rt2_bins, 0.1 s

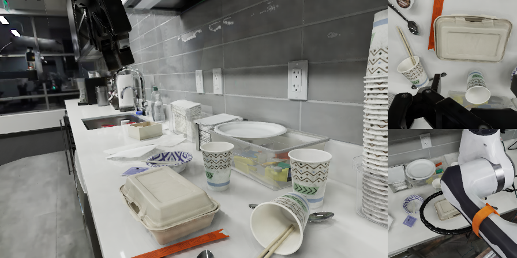R 362 -107 323, 21 -9 -97, 16 99 -5, 89. Camera 151 -544 307, 63 75 -21, 75 -66 -7

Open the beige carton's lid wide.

0 129 128 120 132 126 115 0
